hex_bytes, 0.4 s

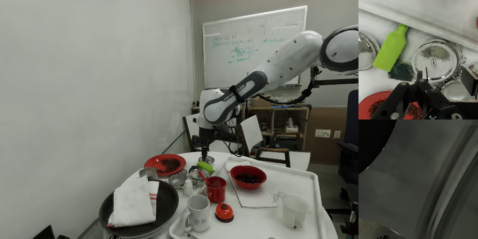R 100 409 793, -10 99 4, -24 2 -97, 49. Camera 546, -2 25 97, 100 6 0

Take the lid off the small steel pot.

7FE7F48957F67FA8016A5
